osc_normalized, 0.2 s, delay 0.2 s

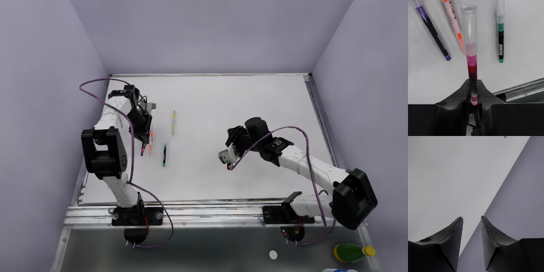R 297 -76 149, 45 63 -64, 38 51 77, 27. L 300 286 99, 0 -21 -98, -17 -96 21, 9. Camera -167 45 951, 49 -1 -87, -1 -100 0

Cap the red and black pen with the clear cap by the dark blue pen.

[0.000, 0.000, 0.000, 0.000, 0.000, 0.000, 0.38, 0.045, 0.113, -0.081, 0.077, -0.022, 0.069, 1.00]
